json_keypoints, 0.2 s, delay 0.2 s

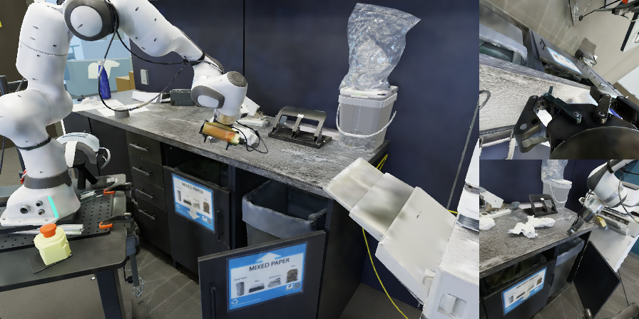R 565 145 53, -10 54 -83, -89 33 32, 88. Camera 315 -1036 493, 26 88 -39, 96 -28 0
{"arm": {"points": [576.7, 79.3, 152.9, 612.5, 126.9, 35.6, 516.8, 162.1, 70.1]}}

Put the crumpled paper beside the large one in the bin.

{"arm": {"points": [595.7, 146.5, 183.7, 630.0, 179.8, 61.2, 529.5, 207.4, 87.8]}}
